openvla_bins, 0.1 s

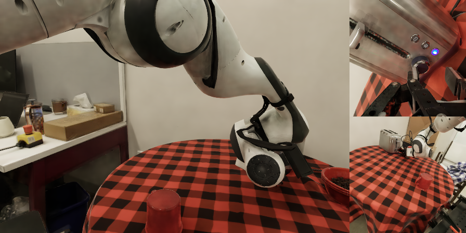R 352 177 742, 47 17 87, 34 87 -35, 42. Camera 384, 1 -97 -24

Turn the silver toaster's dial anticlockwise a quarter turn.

130 128 129 127 128 128 122
